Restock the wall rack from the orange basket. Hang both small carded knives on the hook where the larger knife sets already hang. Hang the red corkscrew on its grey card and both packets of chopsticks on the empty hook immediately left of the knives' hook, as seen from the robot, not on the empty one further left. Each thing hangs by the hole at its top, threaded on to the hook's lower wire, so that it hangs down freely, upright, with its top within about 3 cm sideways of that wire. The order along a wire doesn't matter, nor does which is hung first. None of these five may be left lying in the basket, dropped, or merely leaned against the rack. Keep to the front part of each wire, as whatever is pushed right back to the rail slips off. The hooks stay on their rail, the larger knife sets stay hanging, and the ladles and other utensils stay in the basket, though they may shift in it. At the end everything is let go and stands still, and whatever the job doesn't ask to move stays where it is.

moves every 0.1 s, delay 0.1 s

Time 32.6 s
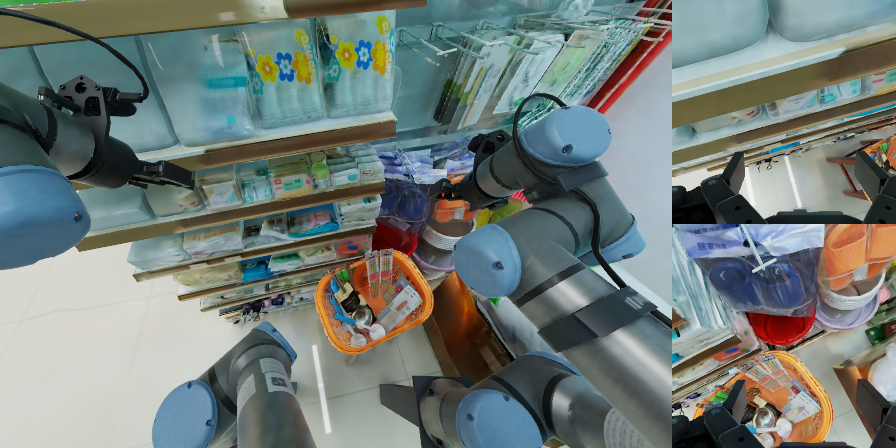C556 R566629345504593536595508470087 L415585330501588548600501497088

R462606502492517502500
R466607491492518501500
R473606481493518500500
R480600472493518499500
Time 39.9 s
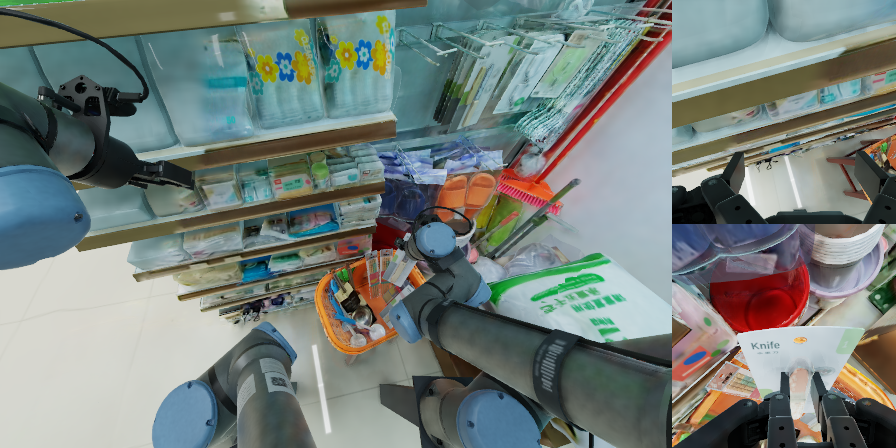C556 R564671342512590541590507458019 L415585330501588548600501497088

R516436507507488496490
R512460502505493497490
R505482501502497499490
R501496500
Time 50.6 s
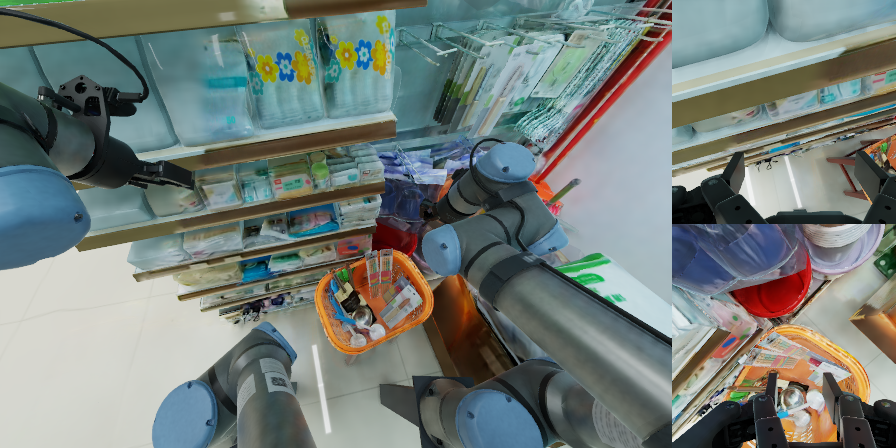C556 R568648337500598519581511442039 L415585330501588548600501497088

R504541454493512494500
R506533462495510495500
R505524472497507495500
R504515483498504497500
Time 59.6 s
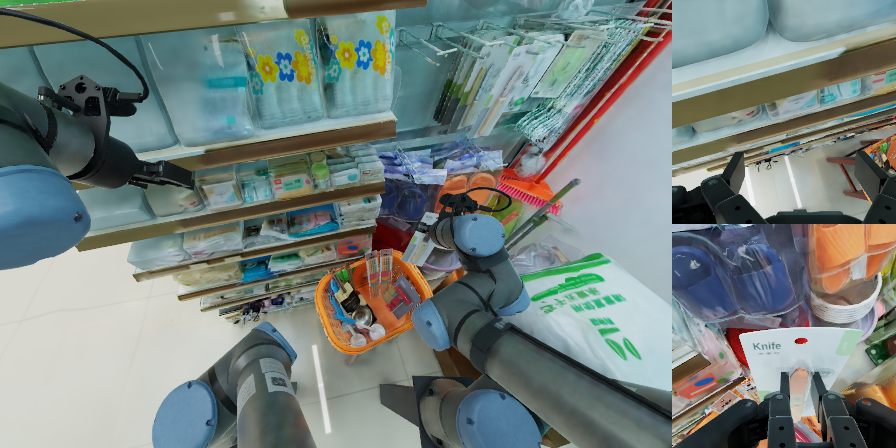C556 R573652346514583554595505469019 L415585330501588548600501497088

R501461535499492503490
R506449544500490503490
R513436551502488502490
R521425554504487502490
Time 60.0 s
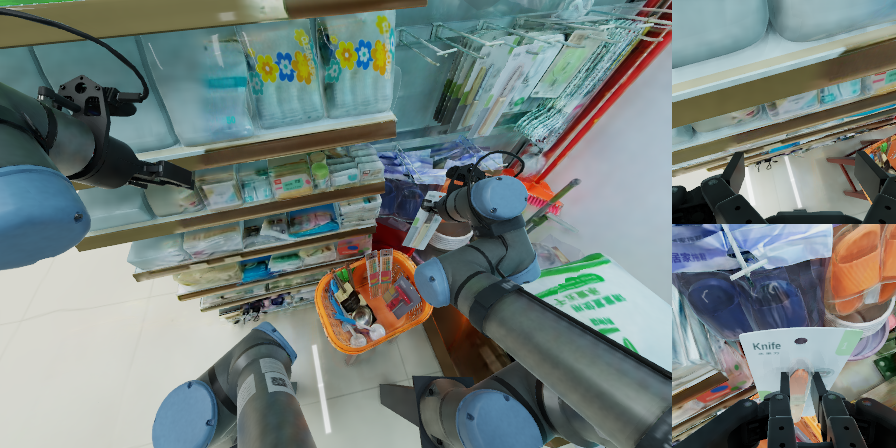C556 R575635361504584555598508480019 L415585330501588548600501497088

R531416555506485501490
R540409553508484500490
R548407547511484499490
R552406539512485497490
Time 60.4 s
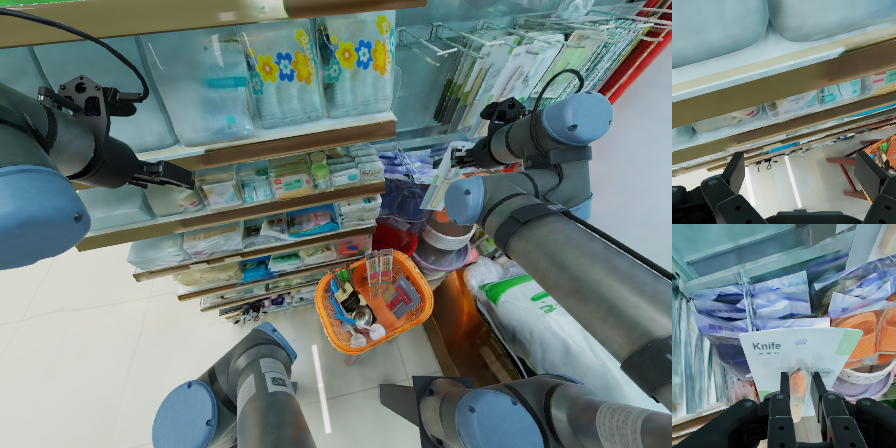C556 R588603380493578562600509500019 L415585330501588548600501497088

R554411529513486496490
R551418521512488495490
R546431513511490495490
R535447507508493495490
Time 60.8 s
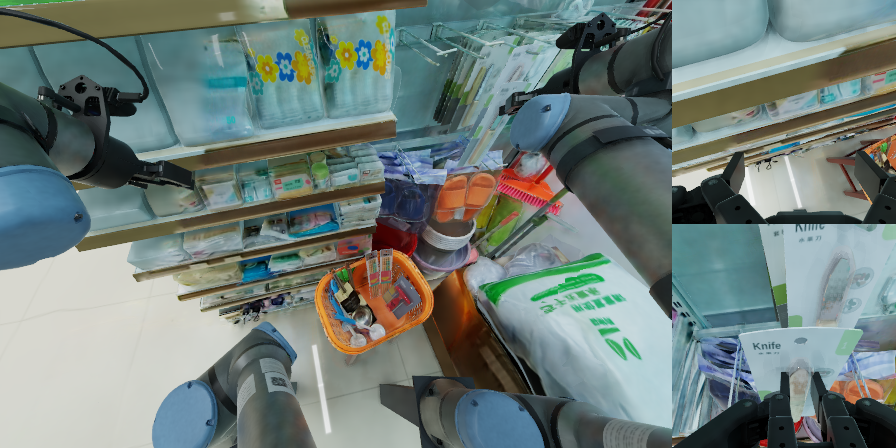C556 R607572389486568572599502516019 L415585330501588548600501497088

R522468503505496497490
R509486501502498499490
R502496500
hold
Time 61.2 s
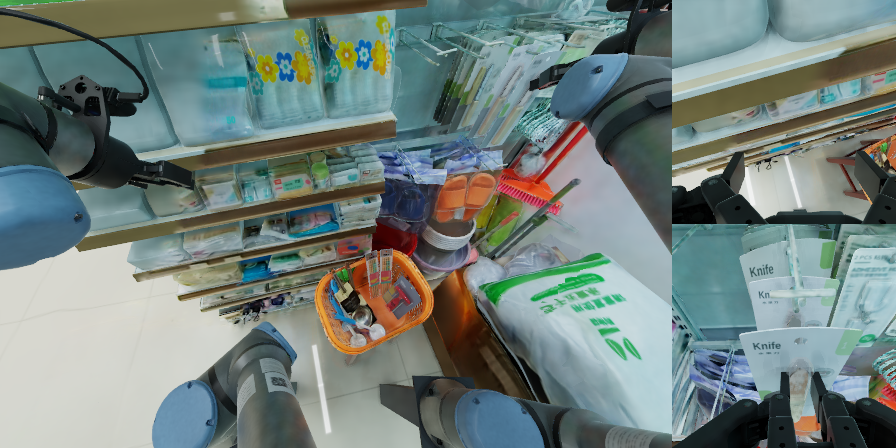C556 R613565389485565574598499520019 L415585330501588548600501497088

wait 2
R499499504
R498499507
R497500510
R498500508
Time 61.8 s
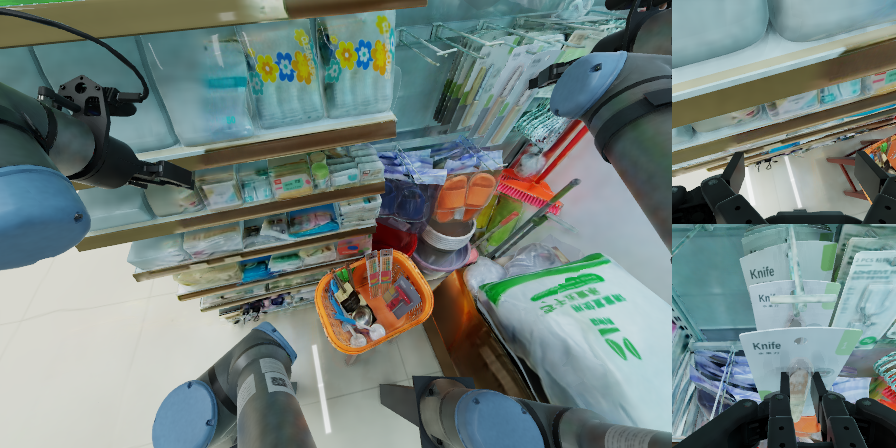C556 R612564391485565574598499520019 L415585330501588548600501497088

R498500507
R498499506
R498500507
R498500507
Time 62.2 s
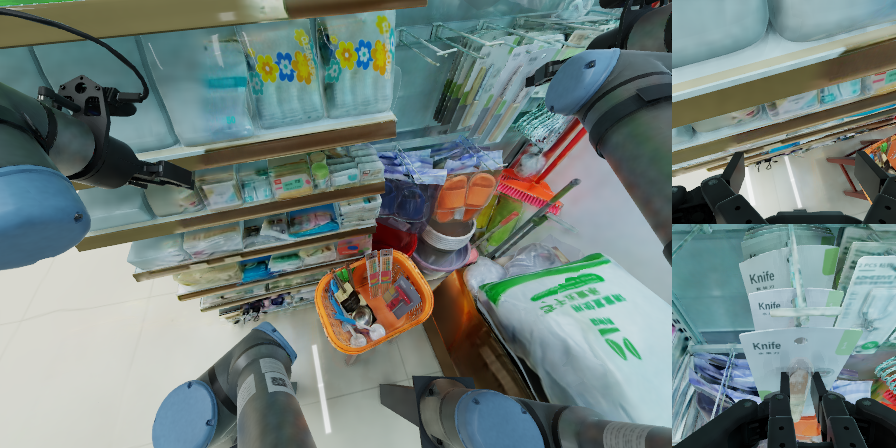C556 R612564393485565574598499520019 L415585330501588548600501497088

R498500506
R498500505
R499500504
R499501504
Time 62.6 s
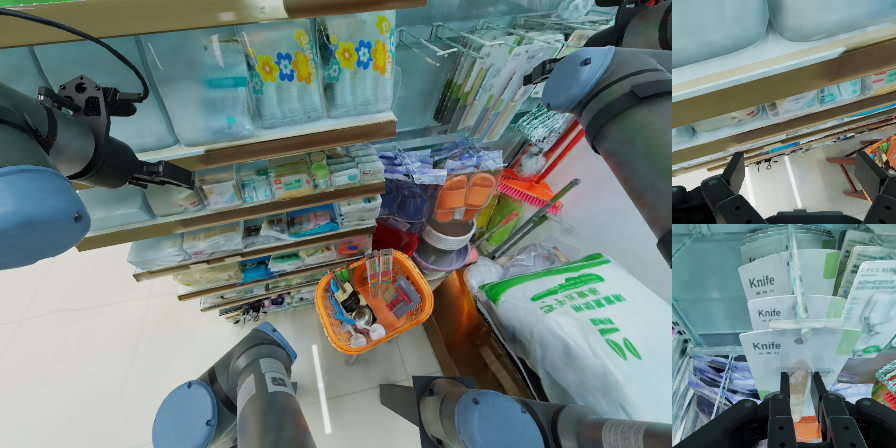C556 R612565395485565574598499520019 L415585330501588548600501497088

R498500504
R498500504
R498500504
R499500503
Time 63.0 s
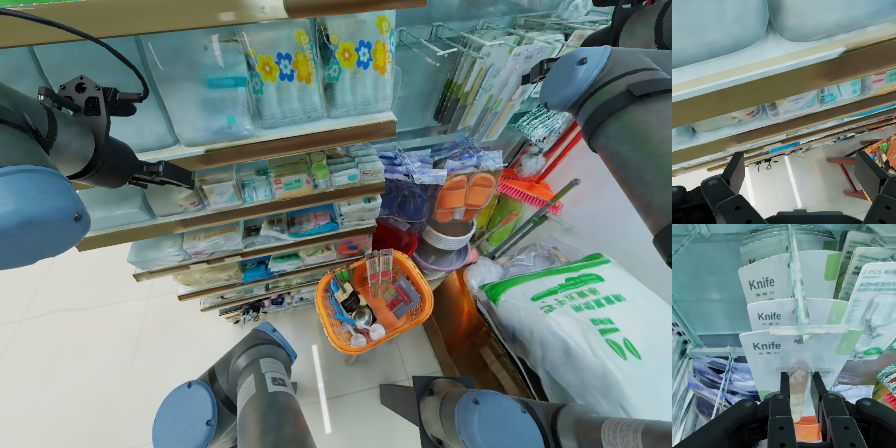C556 R611565396485565574598499520019 L415585330501588548600501497088

R499501503
R499500503
R499501503
R499500503
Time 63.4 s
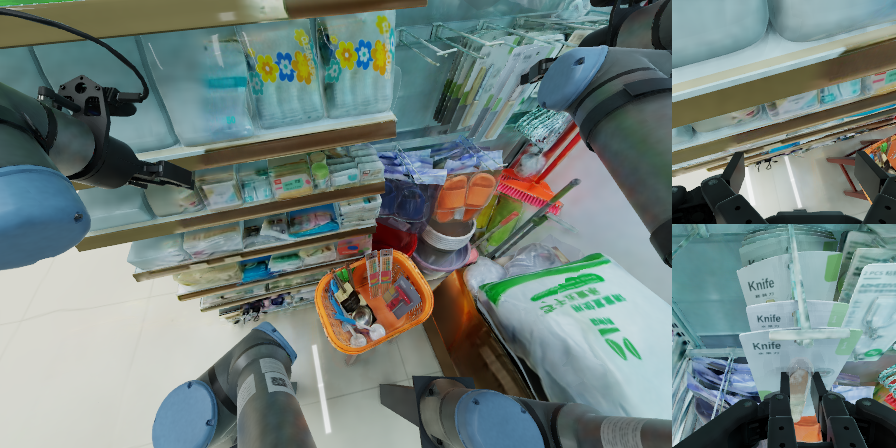C556 R611565397485565574598499520019 L415585330501588548600501497088

R499501503
R499501504
R498501504
R498500503
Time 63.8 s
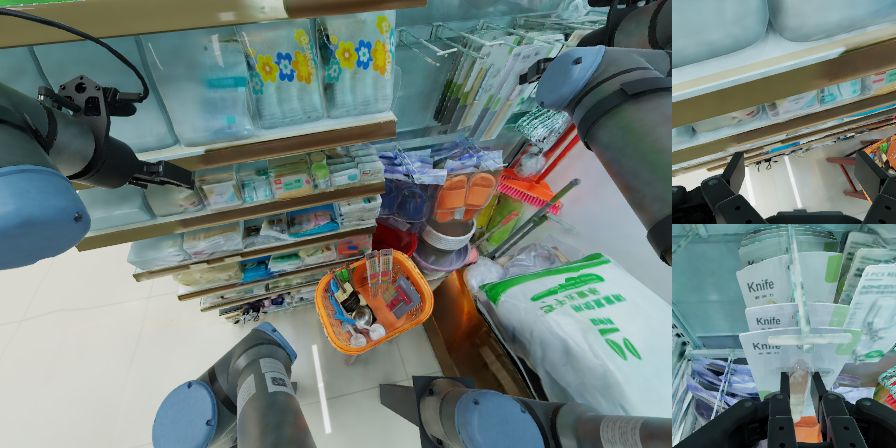C556 R611565398485565574598499520019 L415585330501588548600501497088

R499500502
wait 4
R499501504
R498503508
R497503509
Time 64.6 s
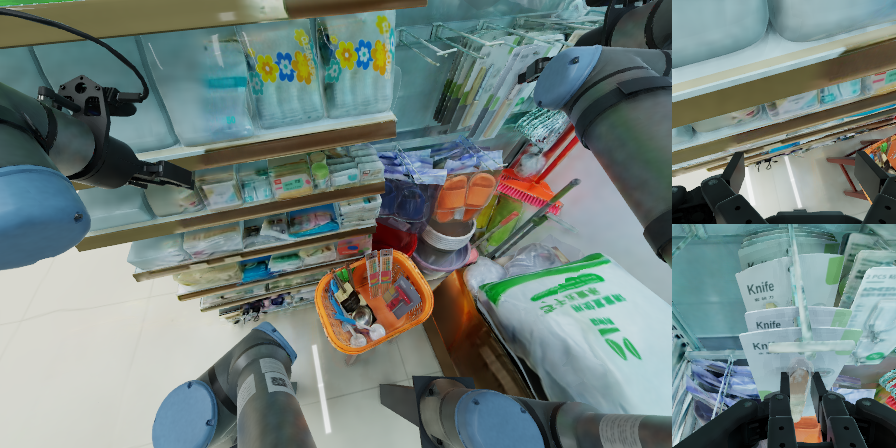C556 R610566400485565574598499520019 L415585330501588548600501497088

R498502507
R499500504
hold
R499500500500500500534
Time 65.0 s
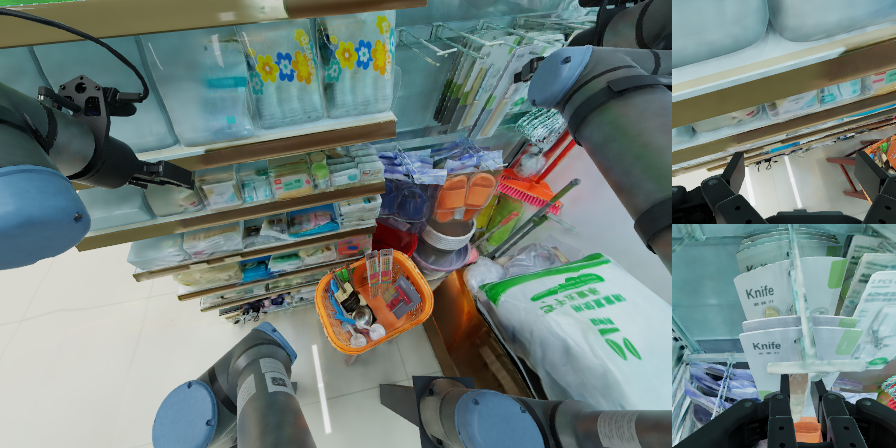C556 R610566402485565574598499520019 L415585330501588548600501497088

R499501500500500500534
R500501500500500500534
R500501499500500500525
R500500499500500500513
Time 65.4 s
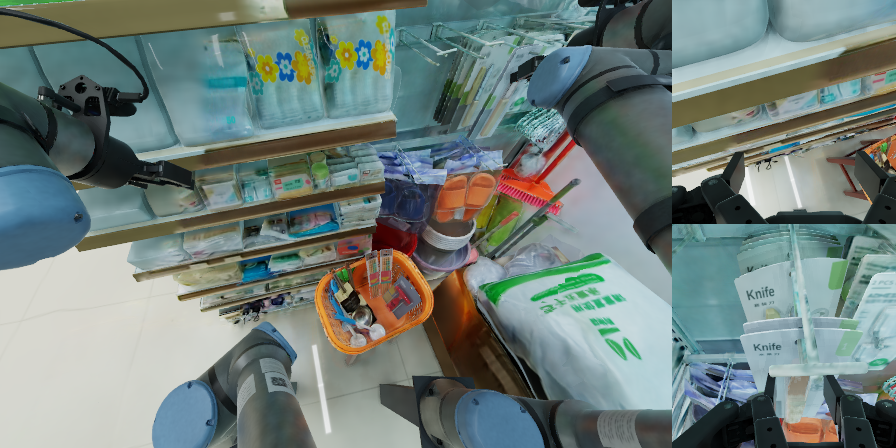C556 R610566402485565574598499520053 L415585330501588548600501497088

hold
hold
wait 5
R501496496
R502492491
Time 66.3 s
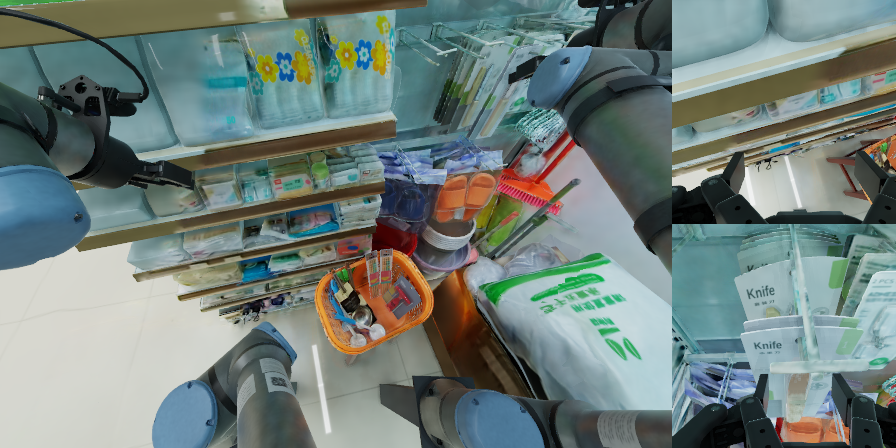C556 R610566401485565575598499520054 L415585330501588548600501497088

R503490488
R503490488
R503490488
R502490488
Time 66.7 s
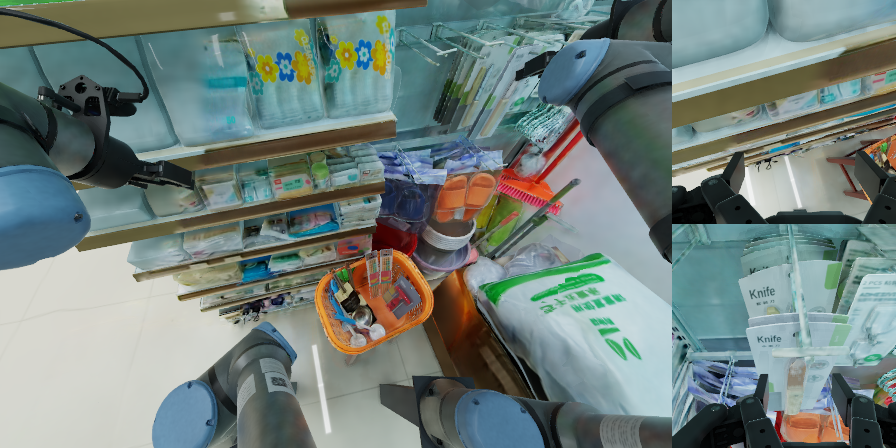C556 R611562397485565575598499520054 L415585330501588548600501497088

R501494492
R500498497
hold
hold
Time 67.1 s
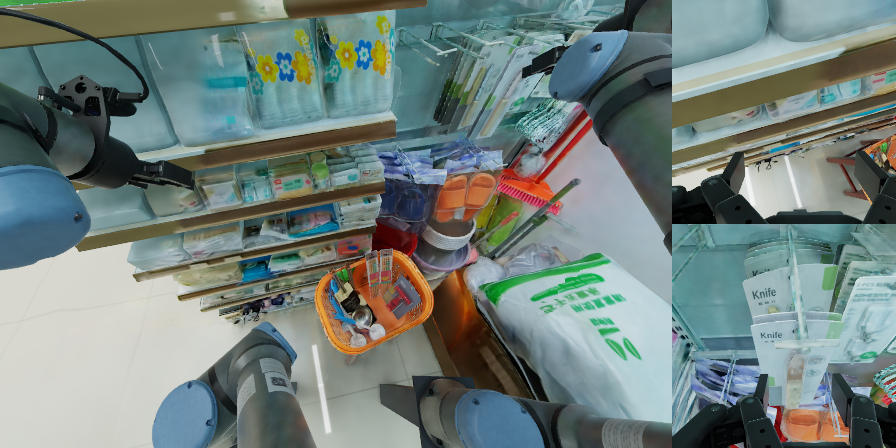C556 R611560395485565575598499520054 L415585330501588548600501497088

R500505500
R498516498499500500500
R496533495498501500500
R494550491497501500500
R492564486496502500500
R490577480495501499500
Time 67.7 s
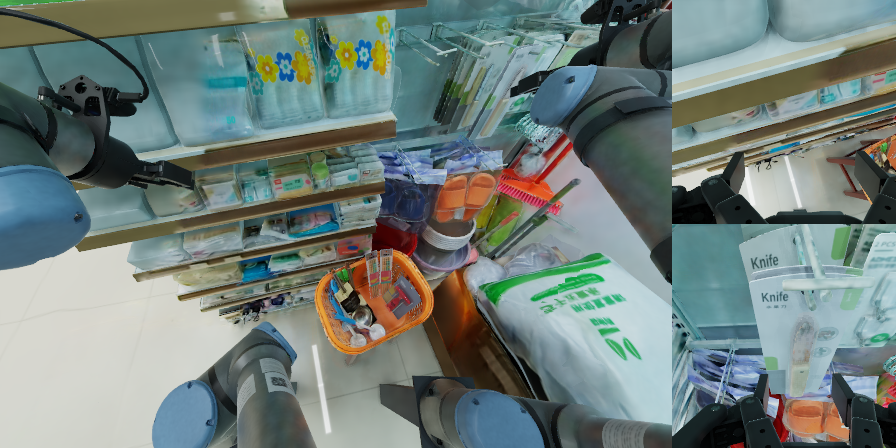C556 R609576392486567573598500519054 L415585330501588548600501497088

R489585472495502499500
R488592464495502499500
R488594455494502499500
R488594447494502498500
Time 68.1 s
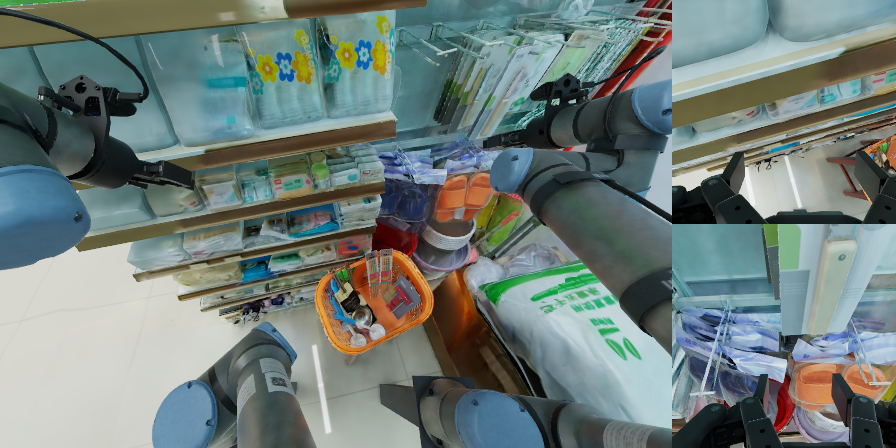C556 R605613377489573567599499517054 L415585330501588548600501497088

R490590441494502498500
R491585436495502498500
R492577435495501498500
R494567436495501498500
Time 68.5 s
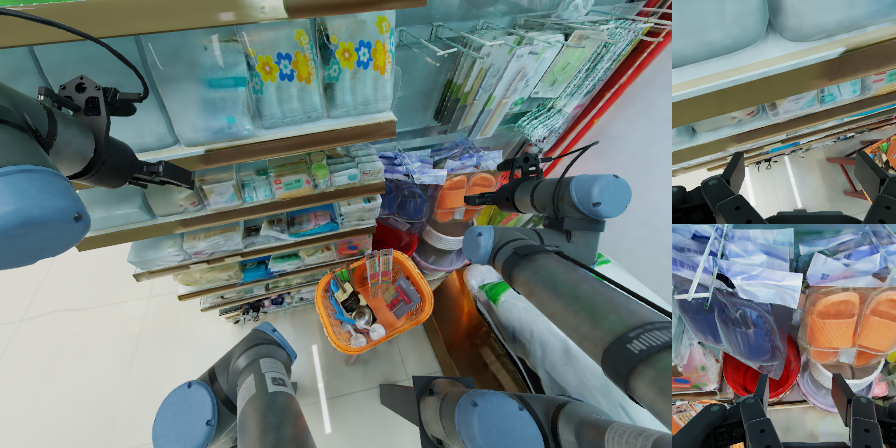C556 R602640357492577563599498515054 L415585330501588548600501497088

R496556441496501498500
R497545448497501499500
R498533460498501499500
R499520475
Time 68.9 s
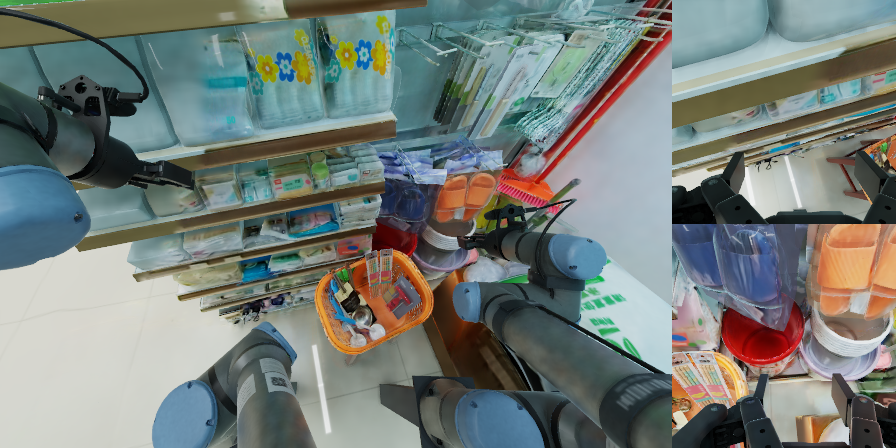C556 R600658338494580560599497514054 L415585330501588548600501497088

R500508489
R500502497
hold
hold
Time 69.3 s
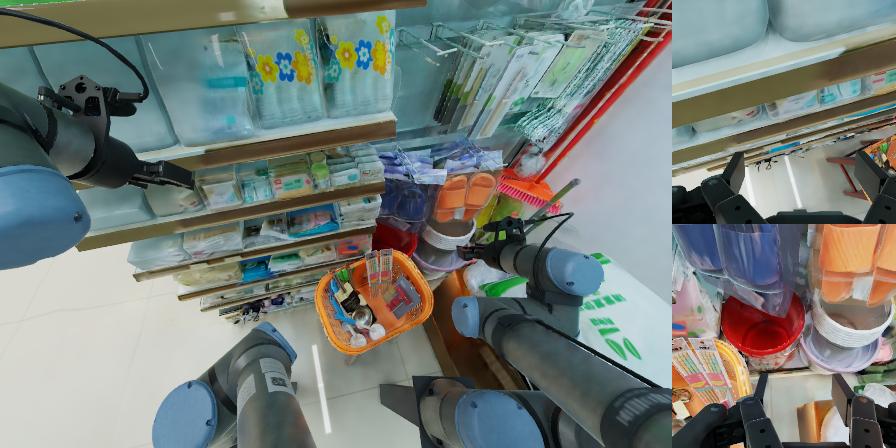C556 R600660335494580559599497514054 L415585330501588548600501497088

hold
R497504502499500500500
R488514509497501500500
R476527519496501501500
R462541527495501501500
R452553529494502501500
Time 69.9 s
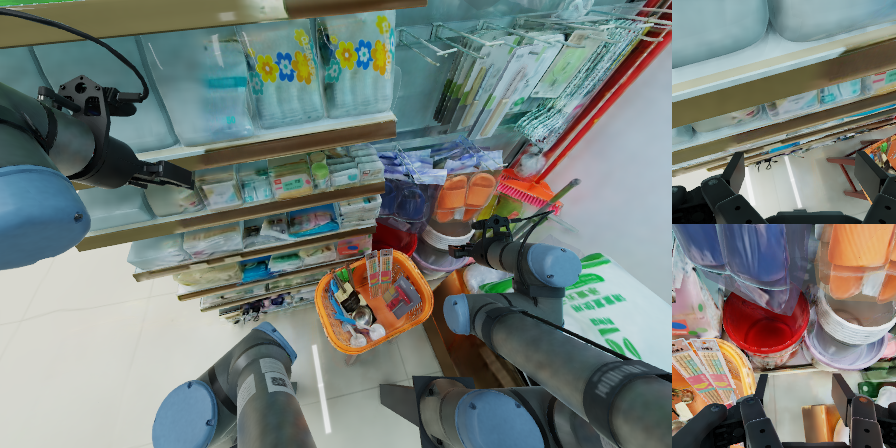C556 R593668341494583556599498513054 L415585330501588548600501497088

R442563527494502499500
R437568521495503499500
R435571512496502498500
R438569503496502498500
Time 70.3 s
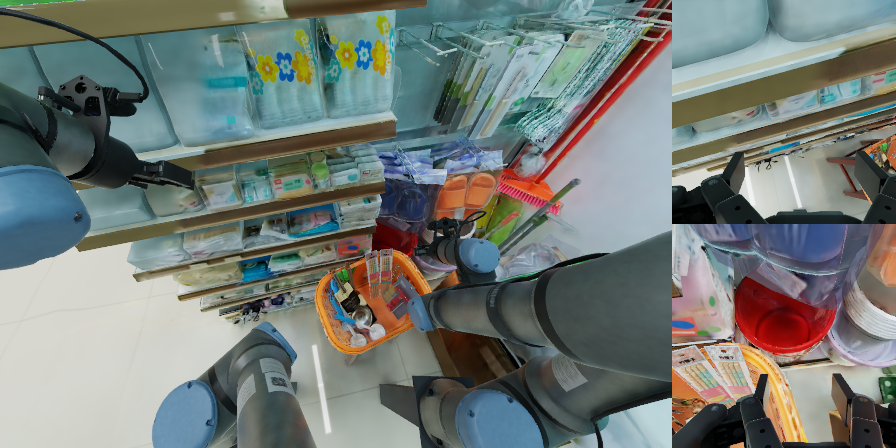C556 R571692349497586550599498510054 L415585330501588548600501497088

R445563496497501497500
R455553492
R467541491500501498500
R480526493
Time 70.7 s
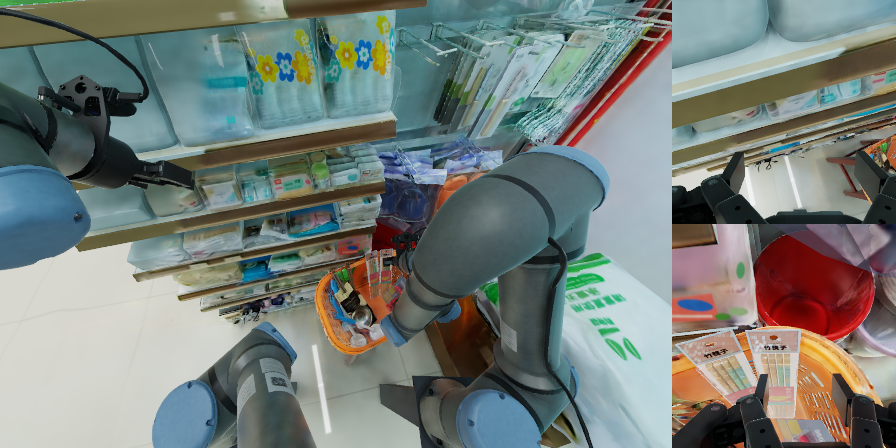C556 R554712347500588548599496509054 L415585330501588548600501497088

R491512497
R498503499
hold
hold
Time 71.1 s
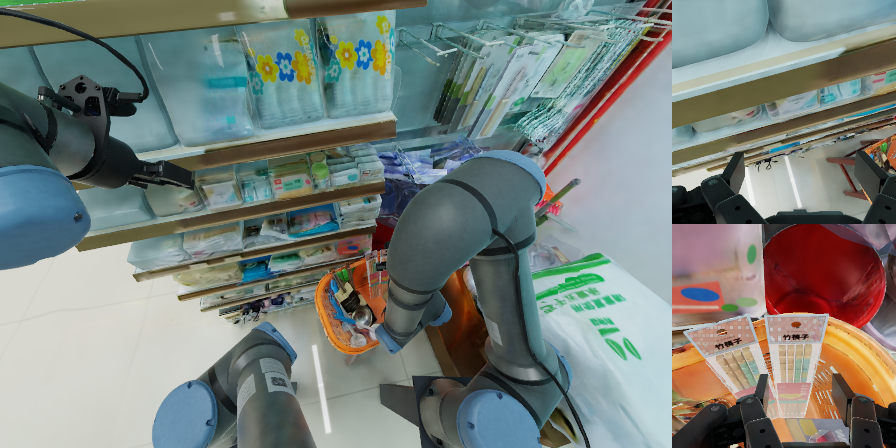C556 R552715346500588548600495509054 L415585330501588548600501497088

hold
R500505503
R499510505
R499514508
R499514507
R500514507499500499500
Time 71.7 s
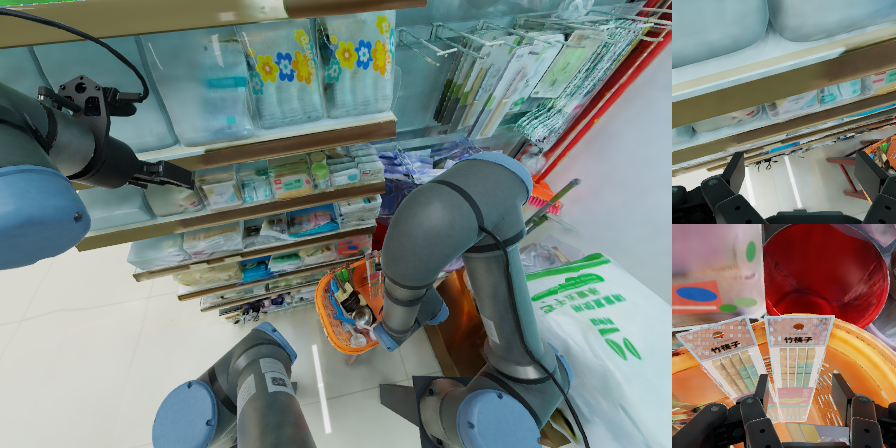C556 R551719348501588548600495508054 L415585330501588548600501497088

R499514507
R500512506
R500509505
R500506503
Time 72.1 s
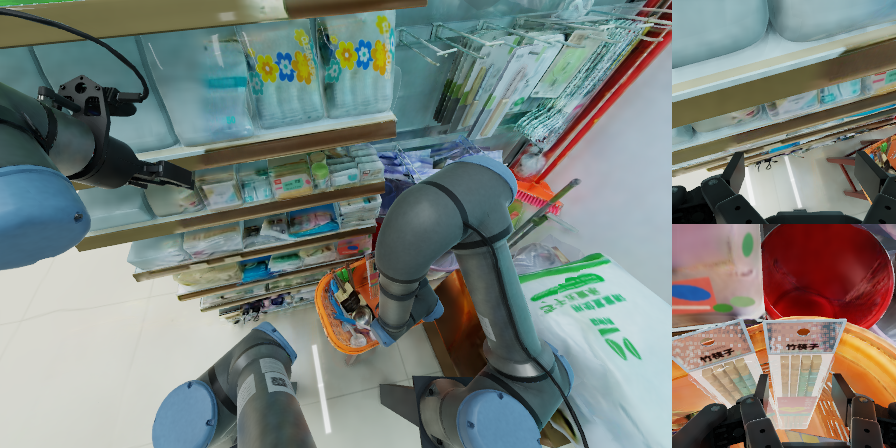C556 R551724350501588548599494508054 L415585330501588548600501497088

R500505503
R500503502
hold
R500500500500500500460
